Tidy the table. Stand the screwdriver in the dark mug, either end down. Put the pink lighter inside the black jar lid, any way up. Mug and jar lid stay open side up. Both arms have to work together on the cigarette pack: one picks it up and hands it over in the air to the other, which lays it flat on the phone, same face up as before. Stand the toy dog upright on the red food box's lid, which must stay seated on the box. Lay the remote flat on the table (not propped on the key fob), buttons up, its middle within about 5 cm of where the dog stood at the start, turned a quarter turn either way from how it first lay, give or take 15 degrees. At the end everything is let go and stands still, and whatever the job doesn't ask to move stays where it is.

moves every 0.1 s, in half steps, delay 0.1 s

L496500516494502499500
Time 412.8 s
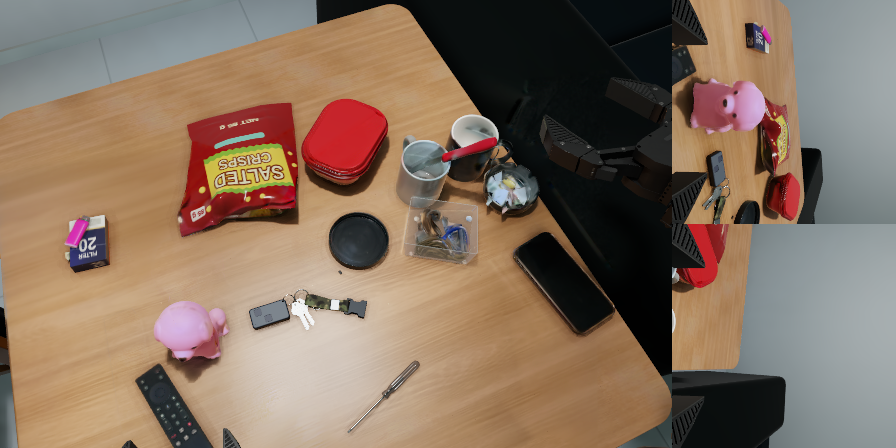C565 R577630354450527582586501552108e603656232 L457667261490529595599501510108e478615125

L495500530488502499500
L490492549484504500500e419526509
L490492557480504499500e396540522
L499486539489506501500
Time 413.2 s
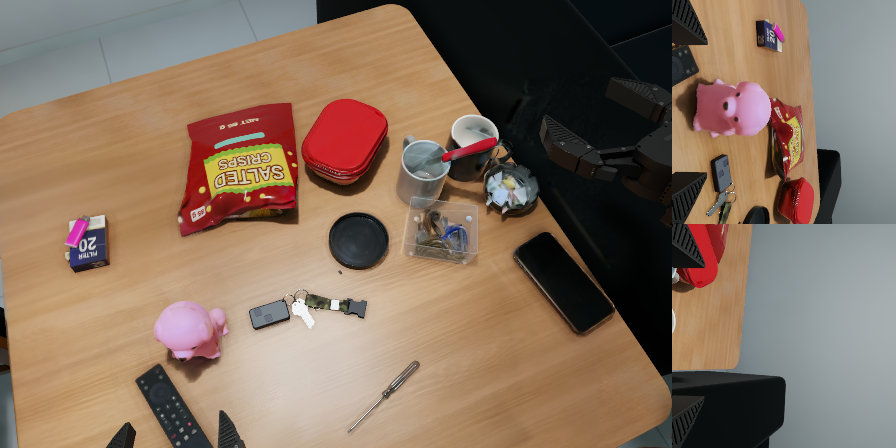C565 R577630354450527582586501552108e603656232 L455669268492543590600500509108e470619127

L497484536492504500500
L493500535486504499500
L492484541489504501500e442550541
L492488525e454524526
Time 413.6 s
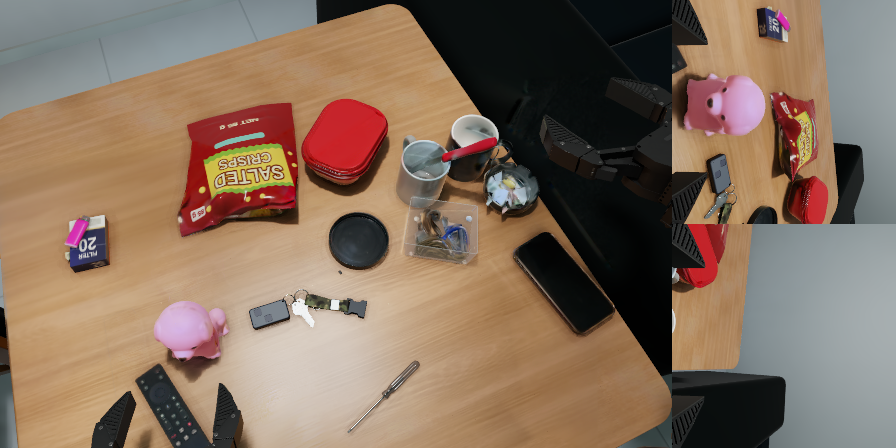C565 R577630354450527582586501552108e603656232 L454669275495550586600499507108e460627133

L495490521497502503500
L496500517494502500500
L495494521494502500500
L493494519
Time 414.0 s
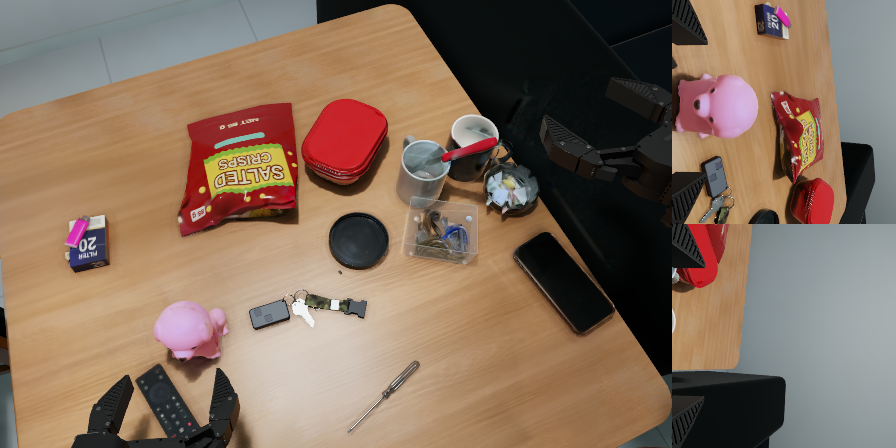C565 R577630354450527582586501552108e603656232 L453668278495554584600500506108e454633139

L495492519496502501500
L498498516494502499500e469520532
L493492519498502501500e467518533
L493500511
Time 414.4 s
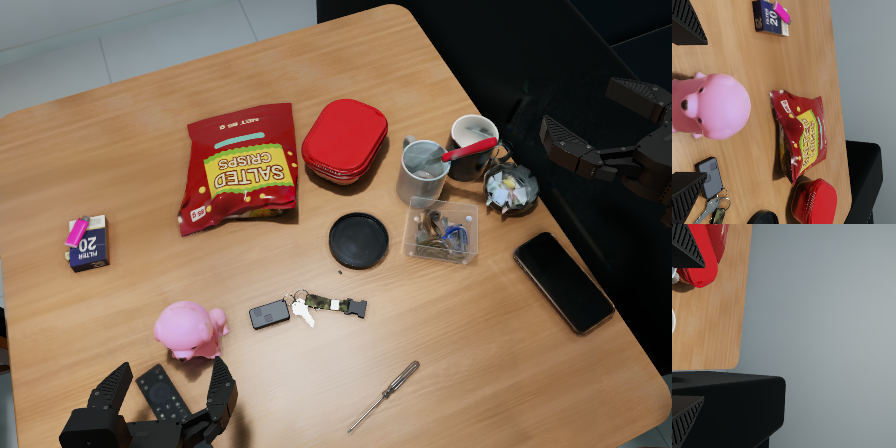C565 R577630354450527582586501552108e603656232 L453667281497557582600500504108e450637144

L495500505
hold
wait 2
L499514514
L499524529
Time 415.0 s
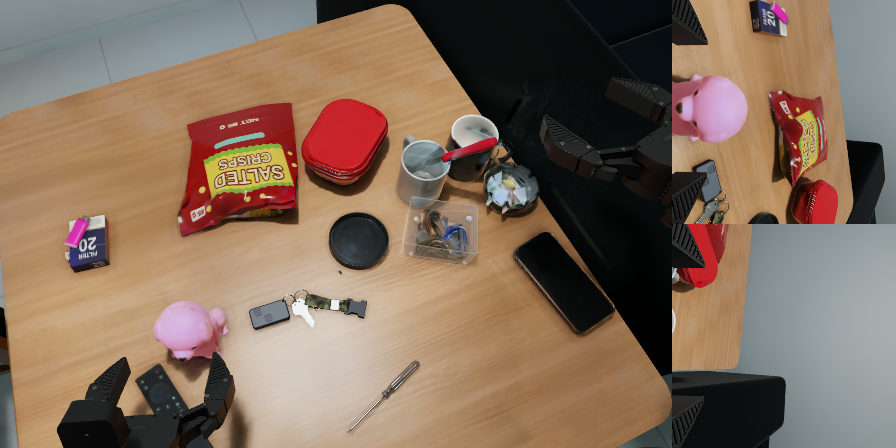C565 R577630354450527582586501552108e603656232 L452668283496557582600500504108e448639147

L501532539
L500532543
L501530539
L500526535
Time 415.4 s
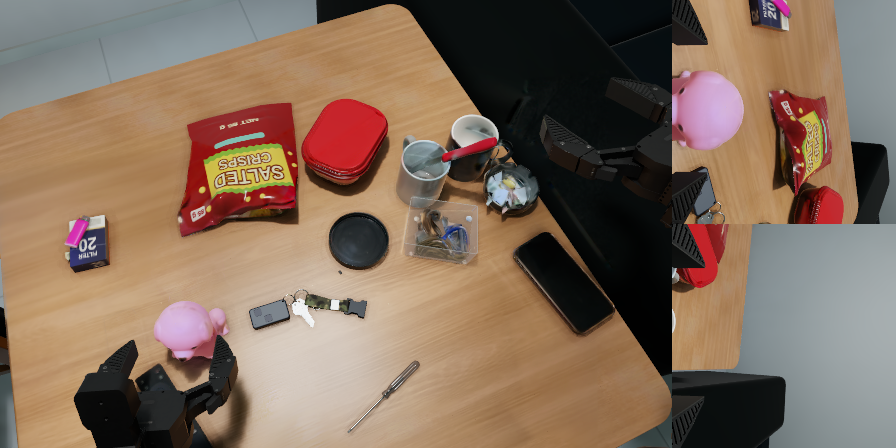C565 R577630354450527582586501552108e603656232 L452675291496557582600500504108e446643153

L502518525e484510525
L500510516e485504519
L502504509500500500460
L501502502500500500460
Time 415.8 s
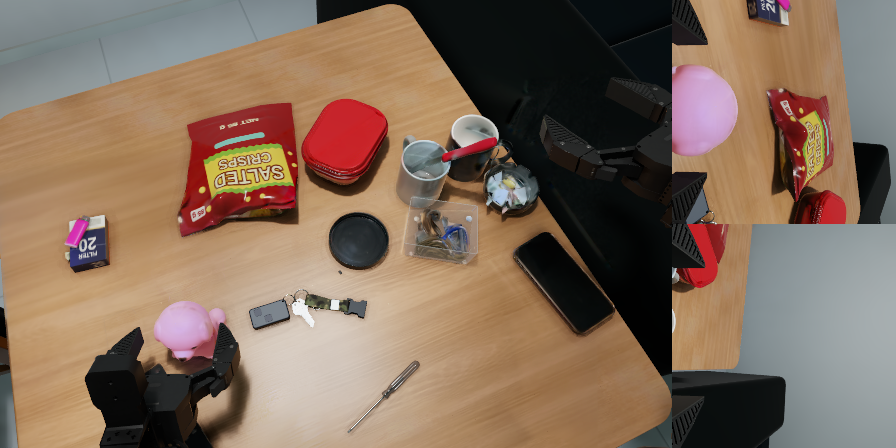C565 R577630354450527582586501552108e603656232 L451677294496557582600500504104e444645157

L502500500500500500460
L502502500498500500460
L502504499498500500474
L502504499498500500476
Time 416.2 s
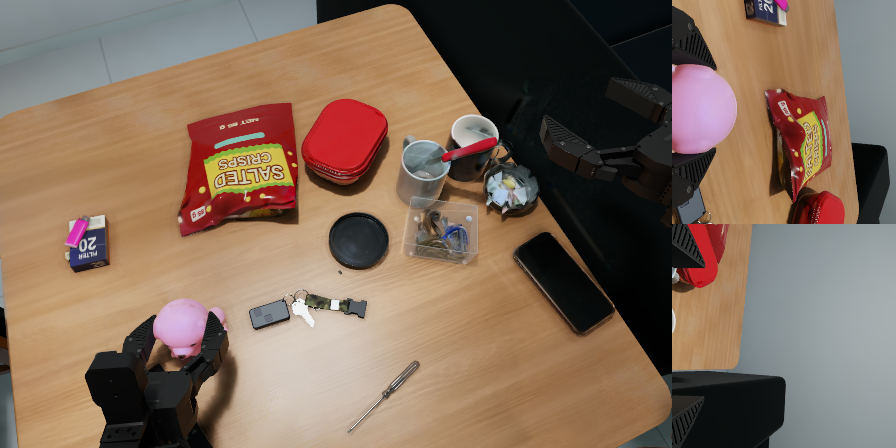C565 R577630354450527582586501552108e603656232 L451677295496557582600500504072e444645158

L502504499500500500476
L502504499500500500476
L500464498
L500424498
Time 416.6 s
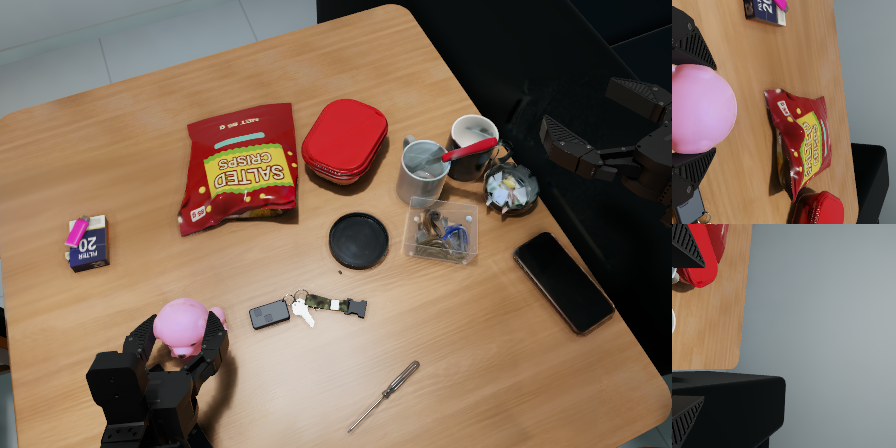C565 R577630354450527582586501552108e603656232 L452676293497559581600500504072e444646158

L496428507
L491462510506500501490
L498492501
L497494503
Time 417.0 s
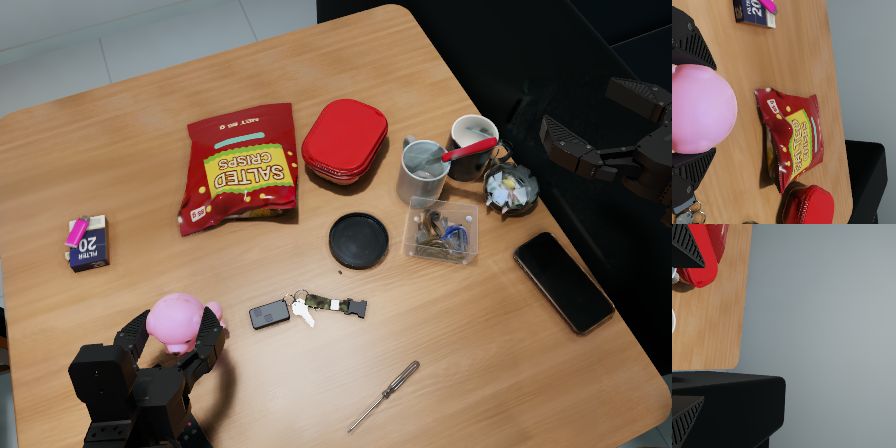C565 R577630354450527582586501552108e603656232 L452668294497558581600500504072e444647161

L499494504
L499494504
L500496502
hold
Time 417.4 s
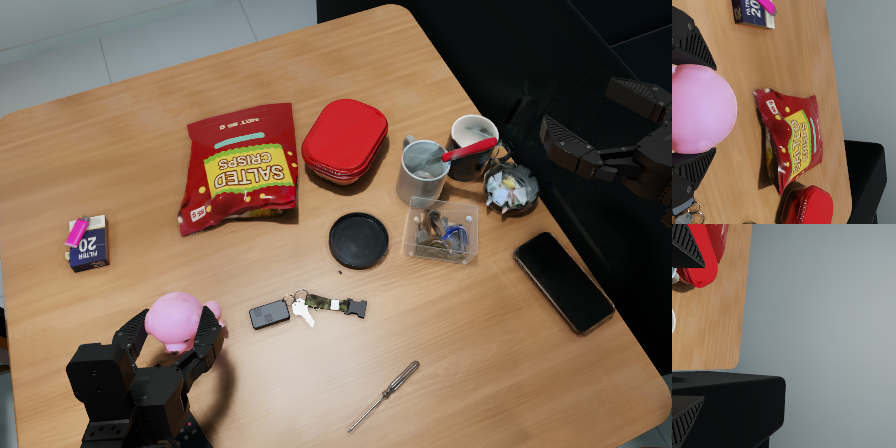C565 R577630354450527582586501552108e603656232 L452668294497558582600500504072e444649163

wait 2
L511492515
L521486530500502500490
L535480544500504500490
L536478552502504500490
L543476558502506500490e494524589
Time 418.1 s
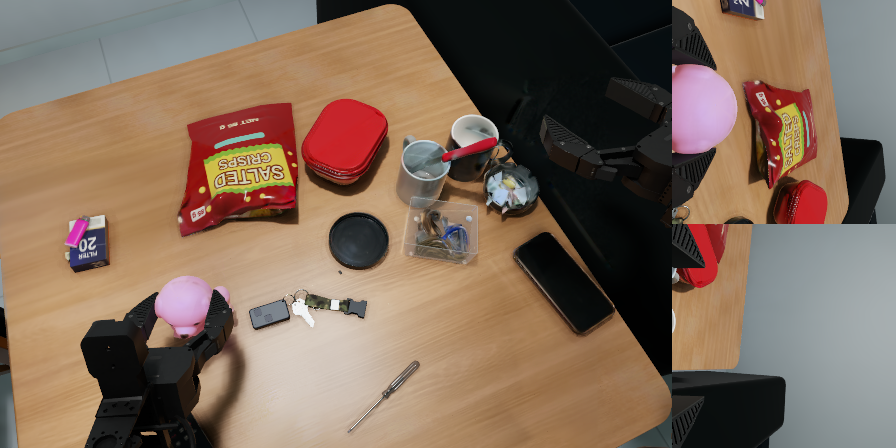C565 R577630354450527582586501552108e603656232 L457664302498557582600500502072e444653174

L543478558500506500490e491518593
L541478560500506500490
L541480560500506500490
L543482558500506500490
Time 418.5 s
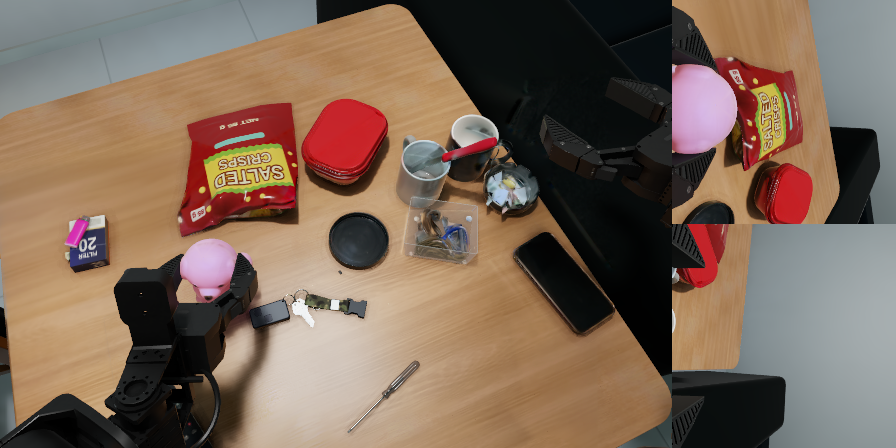C565 R577630354450527582586501552108e603656232 L465660313501558582600500499072e445656192

L543482558500506500490e491494576
L544484556e482488572
L535488558500504502490
L543488558500508500490
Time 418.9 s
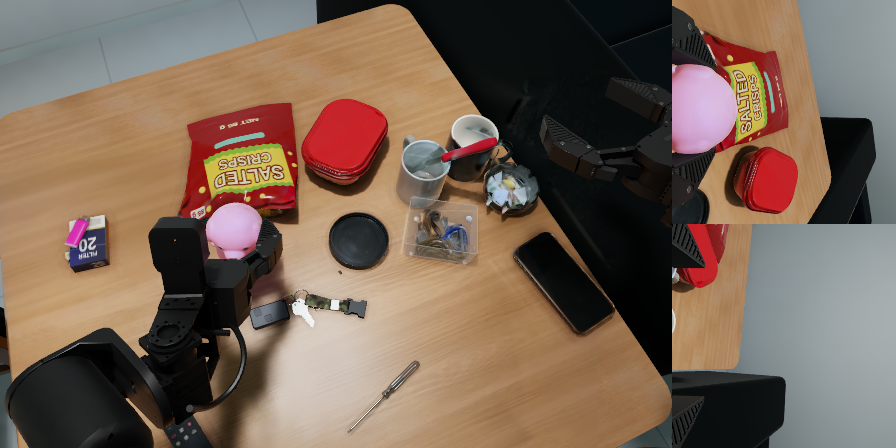C565 R577630354450527582586501552108e603656232 L474657325504557582600500496072e445655207

L543488558500506500490
L542490556500506502490e492478564
L544492556500506502490e483472562
L537494559
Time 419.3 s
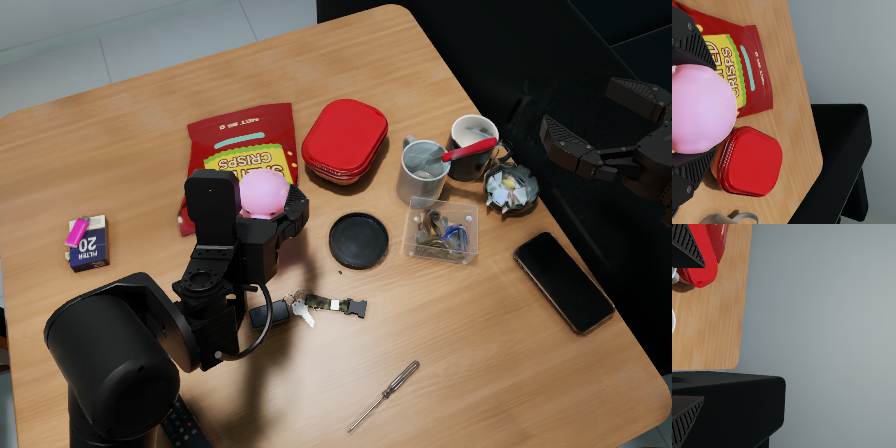C565 R577630354450527582586501552108e603656232 L482654336507557582600500492072e446652220

L541496558498506501490
L543494558500506500490e498470557
L539494557500504500490e493466554
L540500555500506502490
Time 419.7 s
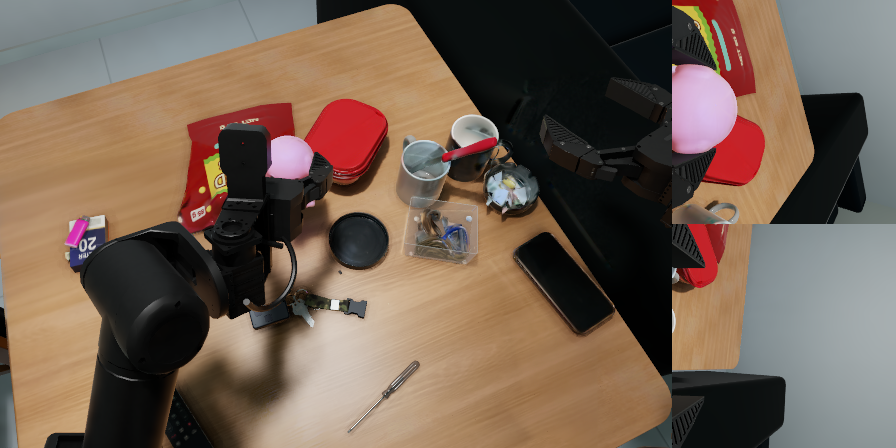C565 R577630354450527582586501552108e603656232 L491653348510557582599499488072e447647231

L539500557
L541500558500504502490
L543502558498506501490
L541502558e508460549
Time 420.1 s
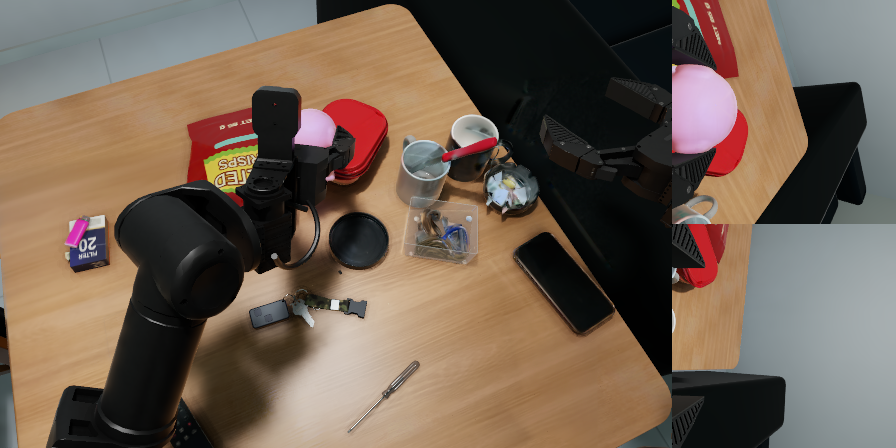C565 R577630354450527582586501552108e603656232 L499652360513557581599500484072e449641241

L539504557500504500490e507458547
L520506534
L518510529
L523512532500502502490
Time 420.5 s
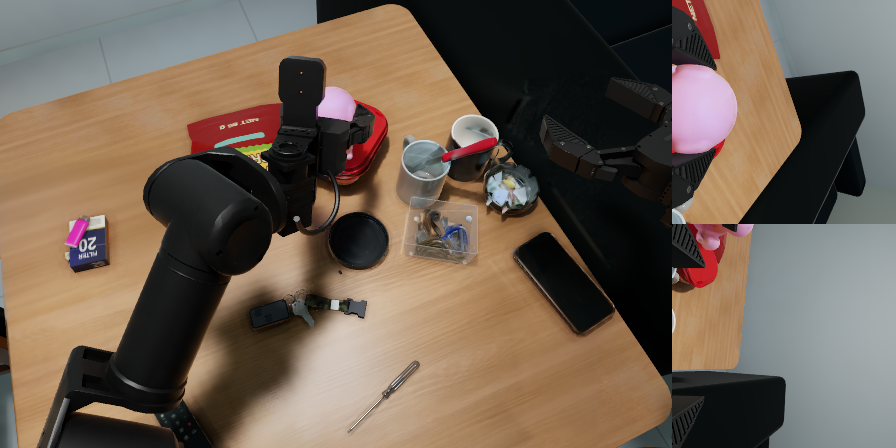C565 R577630354450527582586501552108e603656232 L505653368514557581599500483072e451635248

L527512531500504500490e506472526
L512508519e491476518
L497518512
L496524507
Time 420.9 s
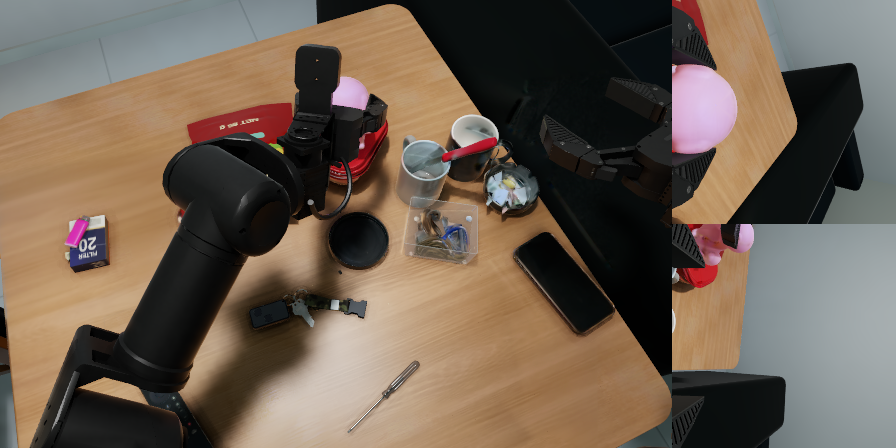C565 R577630354450527582586501552108e603656232 L510654373516556581598499481072e452632252

L499526504
L501522504
L503522503498502501490e490488506
L504520501e486486507
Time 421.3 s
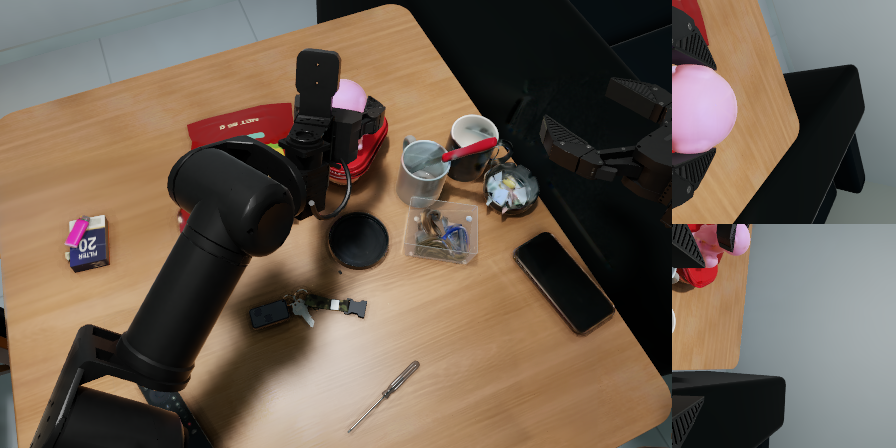C565 R577630354450527582586501552108e603656232 L511658374517557580598499480072e452632252

L493516504
L495516505
L495514503
L496508501
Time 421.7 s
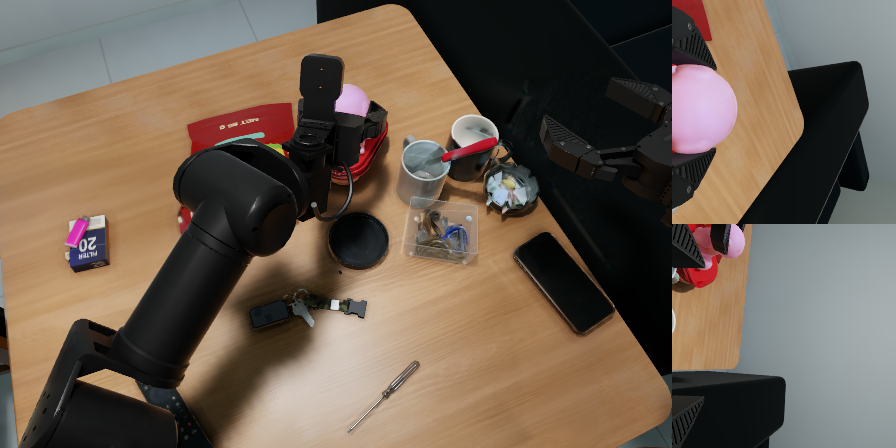C565 R577630354450527582586501552108e603656232 L510661375516557580598500480072e451631252

hold
hold
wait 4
L500500500500500500526
L500500500500500500526
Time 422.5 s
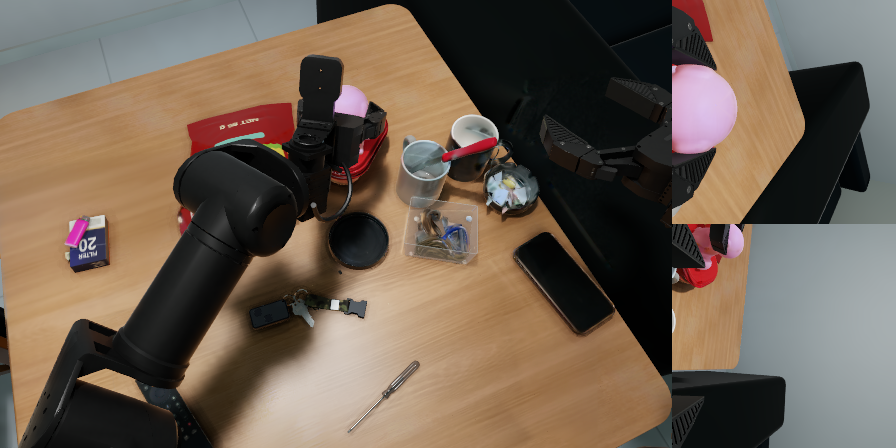C565 R577630354450527582586501552108e603656232 L510661375516557580598500480074e451631252

L500500500500500500522
L500500500500500500510
hold
hold
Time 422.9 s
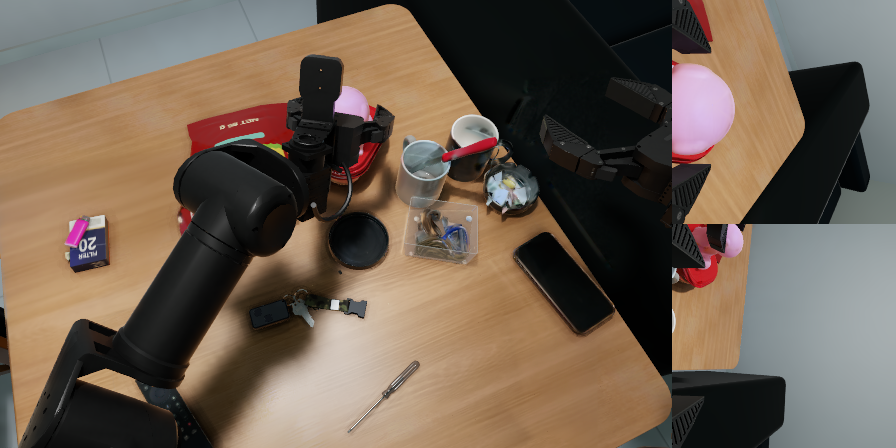C565 R577630354450527582586501552108e603656232 L510661375516557580598500480098e451631252

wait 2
L498490485
L493480469
L482472454
L474468446
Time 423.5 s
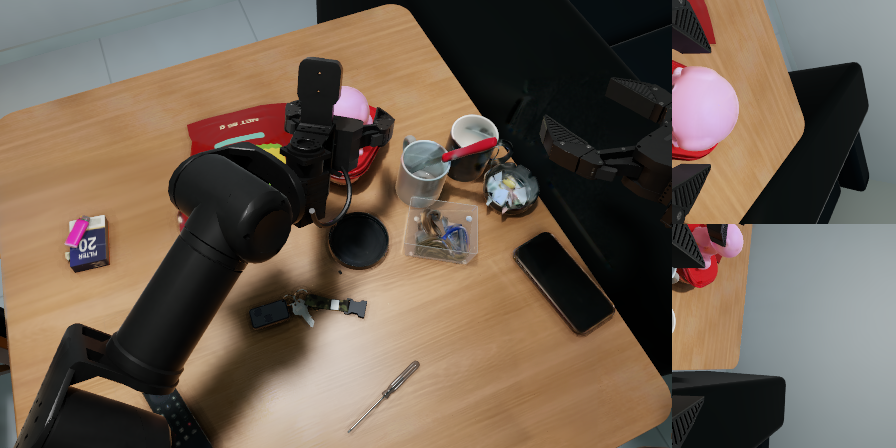C565 R577630354450527582586501552108e603656232 L509657369516557580598500480098e448632250

L462474447498500500500
L454482452496500501500e450498471
L441496463496500501500e449494473
L435504471495500503500
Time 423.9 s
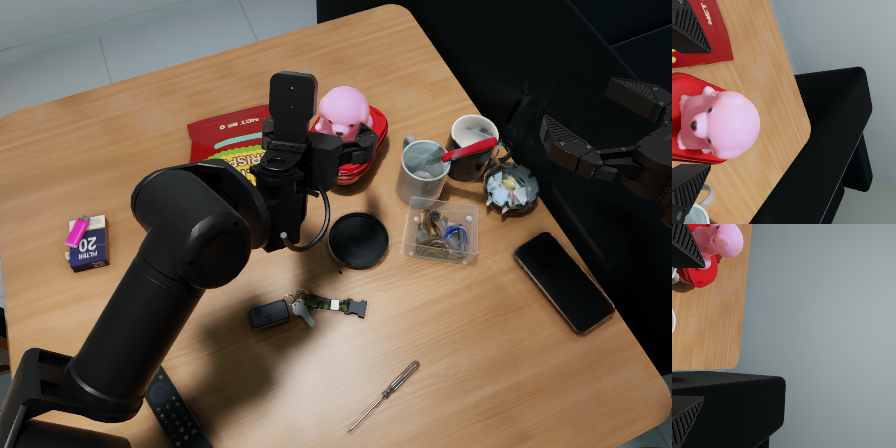C565 R577630354450527582586501552108e603656232 L500654360516559579598500480098e439633244

L432512477493500502500
L433514479494500500500
L431516481494500500500
L433518479493500502500
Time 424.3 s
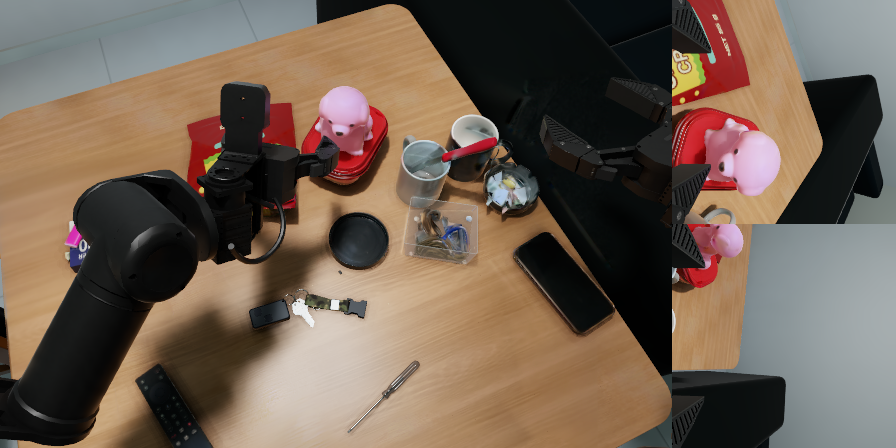C565 R577630354450527582586501552108e603656232 L486657356516563576598500480098e430631239

L431518479493500502500
L433516479
L431516481494500500495
L433516479493500502495e476494473
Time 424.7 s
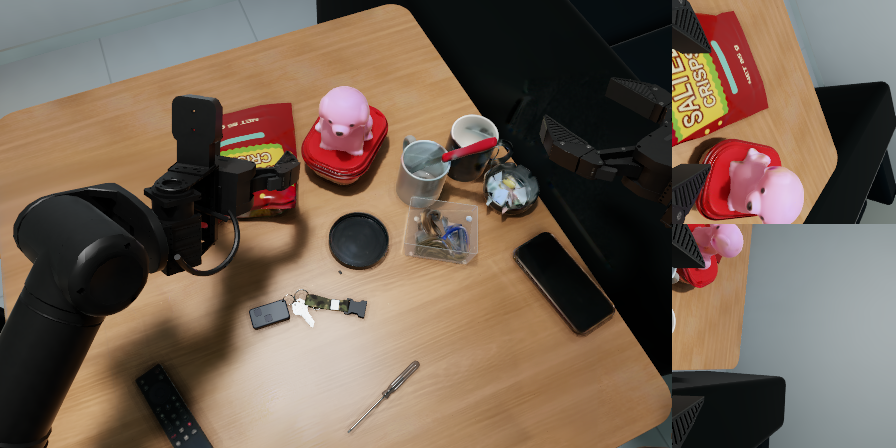C565 R577630354450527582586501552108e603656232 L473660352516566573598499479097e423628233

L429516480493498502493e476494473
L431518479494498500500
L429518480493500502495
L429518480493500502500
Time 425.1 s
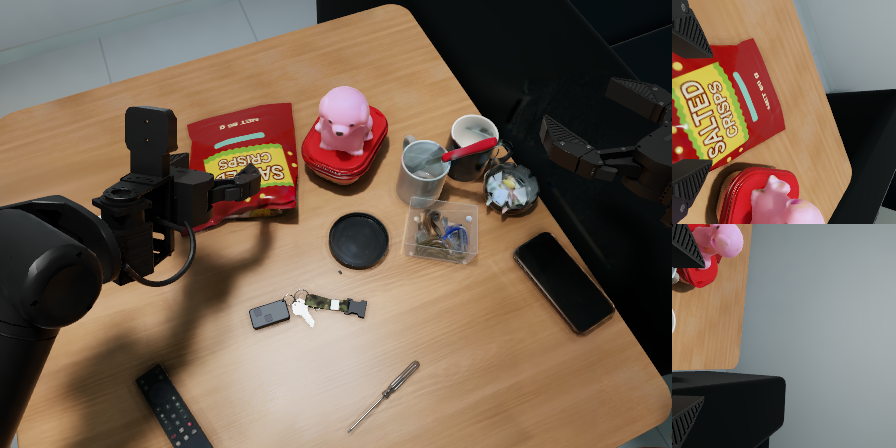C565 R577630354450527582586501552108e603656232 L460663348516569570598499479090e417626227

L429518480493498502494
L429516480495498503495
L431516481495500503493
L431518481493500502495
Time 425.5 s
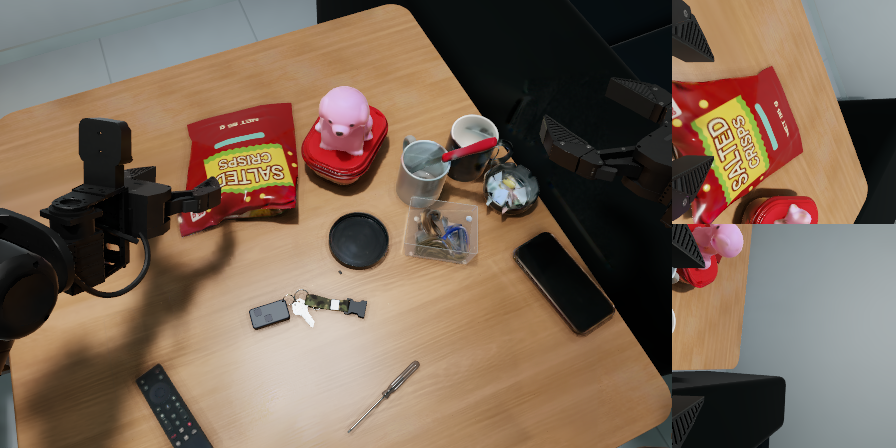C565 R577630354450527582586501552108e603656232 L446666344515572568598500479084e412622222

L431520479493500502492
L428514482493498502494
L429516480494498500491e488490483
L431516481494500500494e490490483
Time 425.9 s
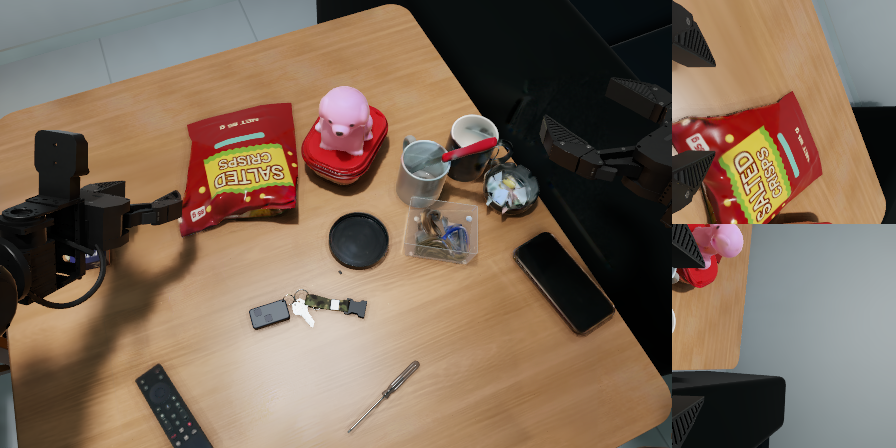C565 R577630354450527582586501552108e603656232 L433669340514575564598500478076e409618218

L429518478493498502491
L429518480493498502493
L431514481494500500490
L429516480493498502493
